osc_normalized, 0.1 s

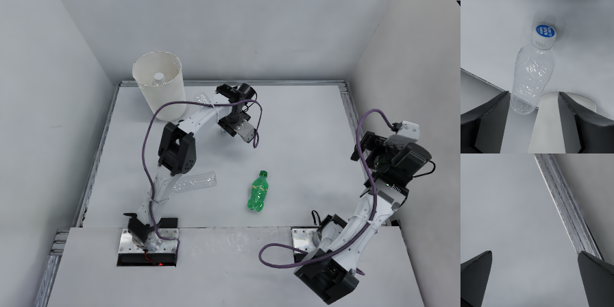R 232 -429 264, 88 -26 -39, -30 -95 -5, 88. L 462 38 112, 28 2 -96, -73 66 -20, 52. Camera -160 18 956, 48 0 -88, 0 -100 0

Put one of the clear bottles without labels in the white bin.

[0.000, 0.000, 0.000, 0.000, 0.000, 0.000, -1.00, -0.008, -0.020, -0.031, 0.039, 0.005, -0.038, -0.17]
